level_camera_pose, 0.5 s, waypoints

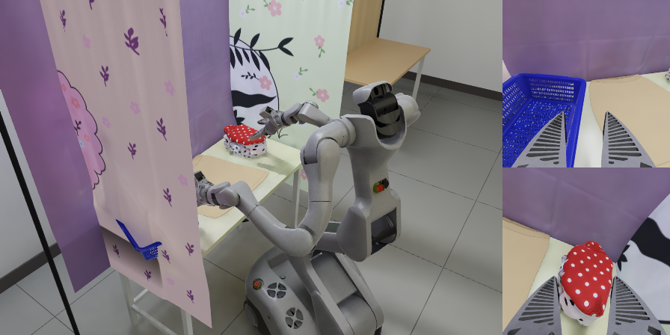R 21 1116 1965, -58 59 56, 41 -39 83, 97. L -269 1126 1442, -52 53 67, 77 -5 64, 69. Base. Camera 1282, 0 56 83, 100 0 0
R505779741442559556541461583097 L433781611448553567577495564069 B500500500

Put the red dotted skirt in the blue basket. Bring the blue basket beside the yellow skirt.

R494780747443563553532457584090 L425783610448555565578500563056
